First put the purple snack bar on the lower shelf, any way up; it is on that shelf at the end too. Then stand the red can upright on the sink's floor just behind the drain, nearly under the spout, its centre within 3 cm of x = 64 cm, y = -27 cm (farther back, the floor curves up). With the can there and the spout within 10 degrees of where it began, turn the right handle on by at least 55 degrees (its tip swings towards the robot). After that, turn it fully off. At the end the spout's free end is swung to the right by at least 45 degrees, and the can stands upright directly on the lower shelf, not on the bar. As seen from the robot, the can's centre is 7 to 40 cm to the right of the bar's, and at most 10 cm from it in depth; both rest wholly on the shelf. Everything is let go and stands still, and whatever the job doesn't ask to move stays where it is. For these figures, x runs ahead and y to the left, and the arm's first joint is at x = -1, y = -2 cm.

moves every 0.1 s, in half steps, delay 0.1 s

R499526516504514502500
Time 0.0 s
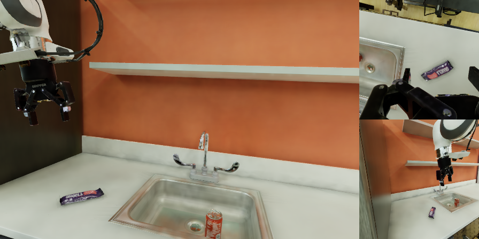C509 R412531381520598496402520506083e409444266

R501552530508528501500
R501552530508526501500
R501566536508534503500
R500572542508540505500
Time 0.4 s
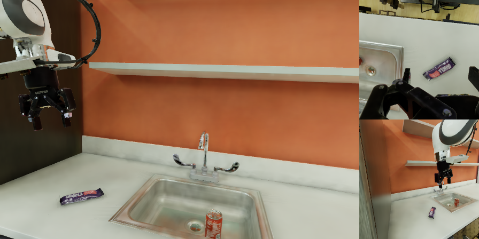C509 R413536384519598497403519515083e408442269

R499556536508532503500
R497562540508536505500
R496568545510540505500
R497554536508534503500
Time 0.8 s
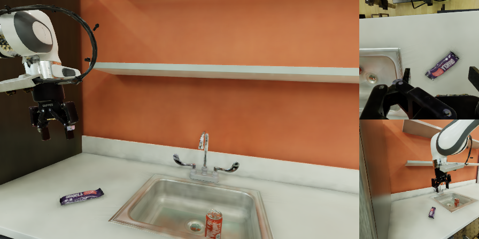C509 R413545389517599498407517532083e408440277

R497564538508536505500
R498570542508540505500
R499554536508532503500
R497564538508536505500
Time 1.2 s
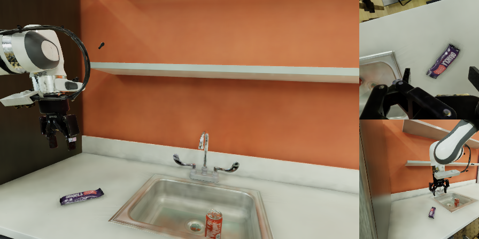C509 R413554395514599499413513548083e408439286

R500570544508540505500
R501554536506532503500
R501564540506536503500
R502568548508540503500
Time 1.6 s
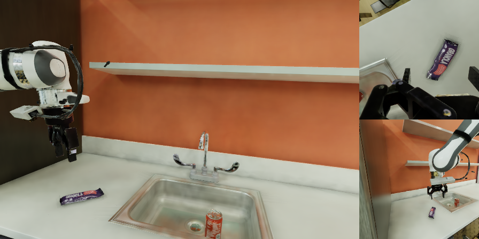C509 R412564399511599500422509562083e410438296

R504552542506532501500
R502556544506532501500
R502552546506530501500
R500550548506530503500
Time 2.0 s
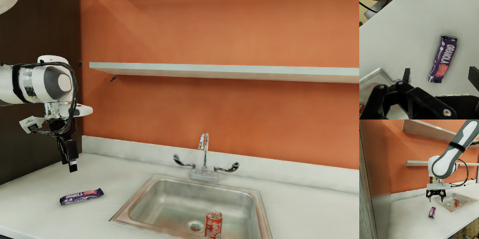C509 R412571402510600501432506573083e412438304

R499538538504522504500
R501534536504520502500
R501528534504518502500
R501524532504518500500
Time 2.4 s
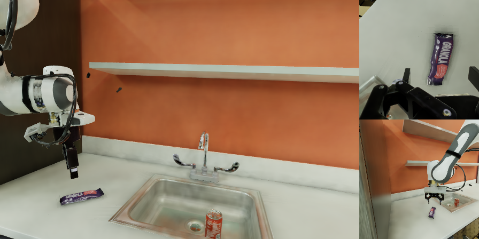C509 R412579407508600502442503582083e416440314

R501522530504516502500
R502520528504514502500
R502518526504512502500
R504518524504512500500
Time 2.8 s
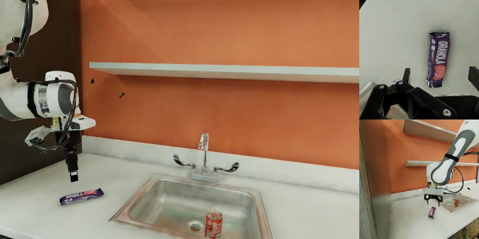C509 R412582409507600503448501585083e418441318

R504516524504512500500
R506512522502510500500
R506508520502506500500
R508504517
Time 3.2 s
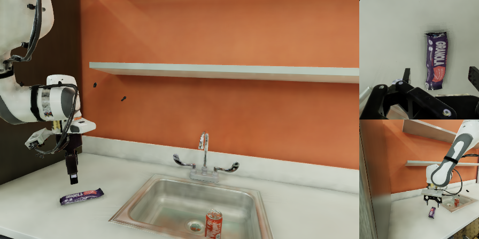C509 R412584410507600503452501588083e419442321

R507500515
R507500513
R507498513
R505500512
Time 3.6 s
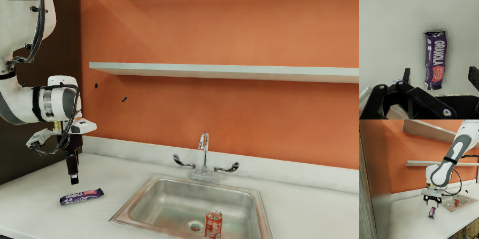C509 R412585411507600503453501588083e419442322

R503500508
hold
hold
hold
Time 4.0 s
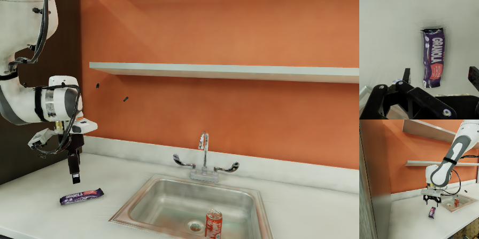C509 R413585413507600504453500588083e420442323

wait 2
R502530500
R502560502
R500570502
R498584502498502502500
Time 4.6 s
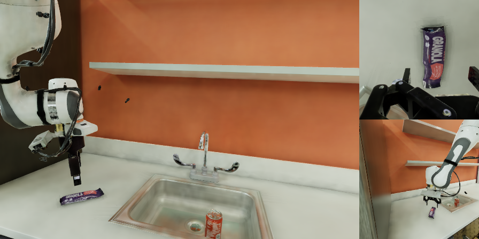C509 R413588413508600505453500588083e421444326

R494586505
R493574509
R491562509
R491540509
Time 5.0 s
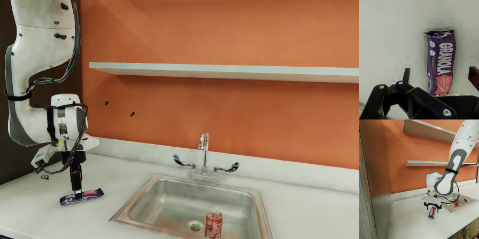C509 R414600413507600504454500589083e425448335

R493520507
R493506507
R494498505
R496496502502500498460
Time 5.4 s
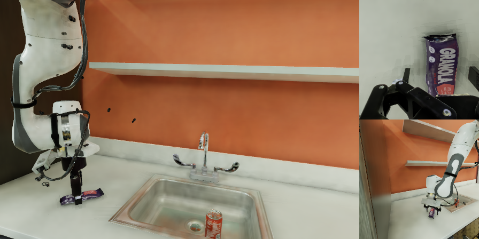C509 R414604413507600503454500589083e426451339

R496496500500500498460
R496496500500500498460
R498496500500500500460
R500496498500502500460
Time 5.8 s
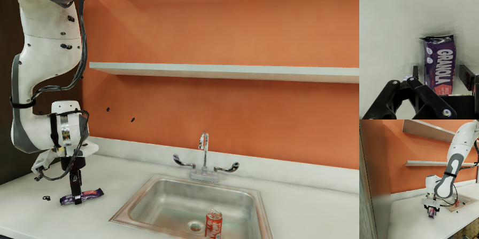C509 R413604414507600504454500589056e426451339

R502498498500502500460
R501502494498502500460
R499502494498500500460
R499502494498500500460
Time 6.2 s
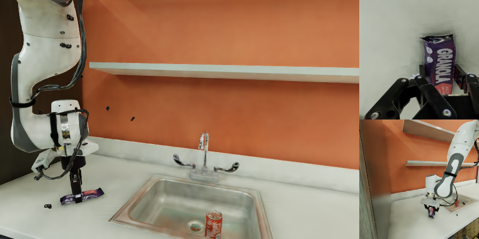C509 R413603414508600504454500589043e426451339

R499502494
R499502494
R499502494
R499502494
R505456508502492500490
R508412521506482499490
R515368533508472497490
R525336538511468493490
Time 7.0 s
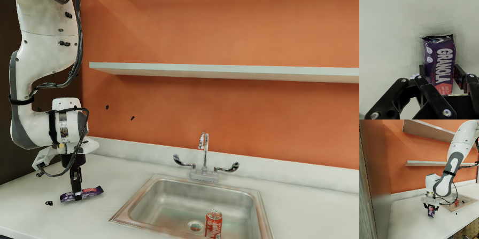C509 R412599416506600505451498587043e425449336

R535322533511466491490
R539320529513464489490
R542324522511464489490
R546328518511464489490
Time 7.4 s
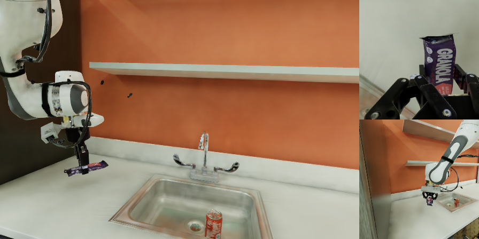C509 R414580421506599511441495580043e421443323

R548332516511464489490
R550332518511464489490
R550334518511464489490
R550334518509466489490
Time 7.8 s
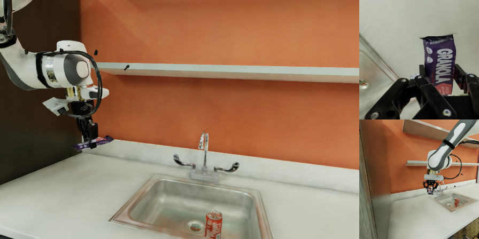C509 R420554425508598518427493568043e414439306

R546334518509466489490
R542334518509466489490
R540336521509464489490
R540336521509464489490
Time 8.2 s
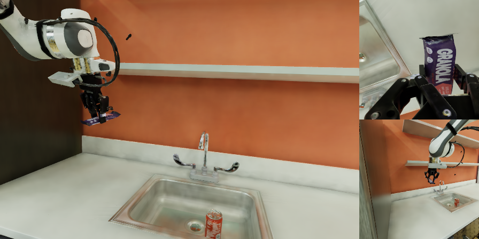C509 R427531428509597525417494556043e411438296

R540338521509464489490
R540338523509466489490
R538338525509466489490
R538338527509468489490
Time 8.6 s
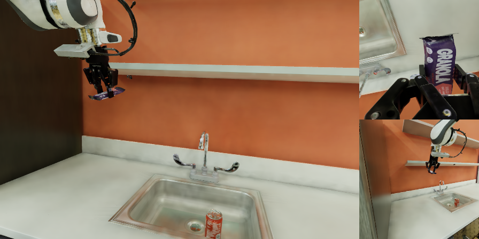C509 R433508430510595531409495542043e410438291

R539340535507470489490
R540342541505474490490
R539346555503480492490
R540350569501484494490
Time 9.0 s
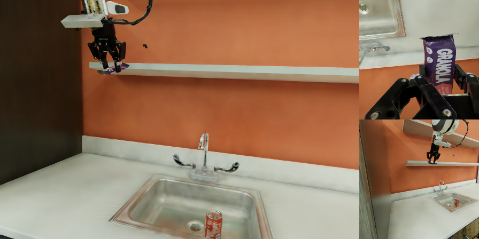C509 R437485433510593536405498531043e412438291

R543356585500488496490
R550360594498492496490
R545400576498494496490
R541438559497496494490
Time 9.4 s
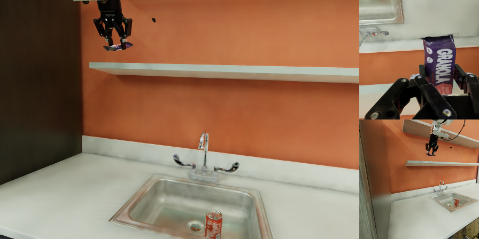C509 R440465441508592538404497526043e416438300

R533470537497498494490
R528484522497498492490
R523486514499498492490
R523484508499498492490
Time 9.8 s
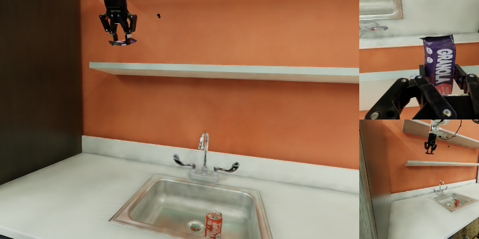C509 R442461446507592537404497526043e419439308

R517486507499498494490
R512492505
R508498503
R504502502
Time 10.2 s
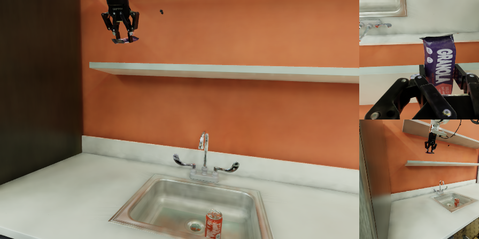C509 R444459447509592537403499525043e419439310

hold
hold
hold
hold
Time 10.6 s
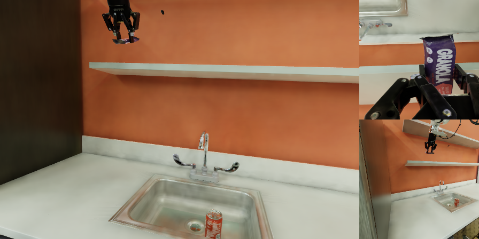C509 R445460447509592537403500525043e420439311

R508506525
R517510555
R523514582
R521514575
R521516584
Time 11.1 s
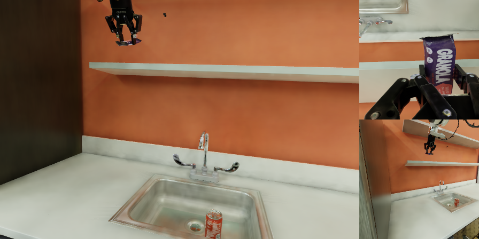C509 R447461452510592537403501525043e421440315

R522512588
R522510596
R513506579
R511508583
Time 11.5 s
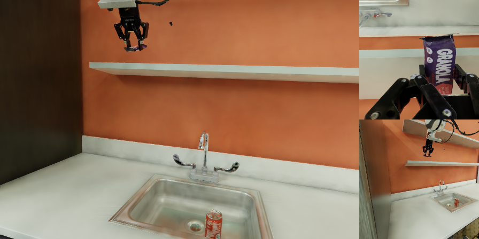C509 R451463463510592537403501524043e426445327

R510508589
R510508597
R505506582
R503514578
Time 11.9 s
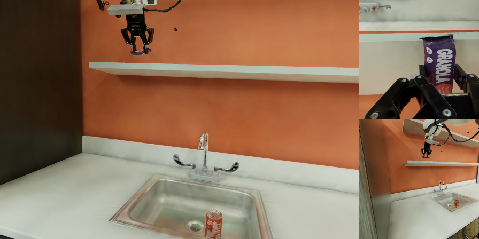C509 R455465473510593536403501524043e430452340

R500518570
R497514560
R495518553e495582579
R492520545e493562557
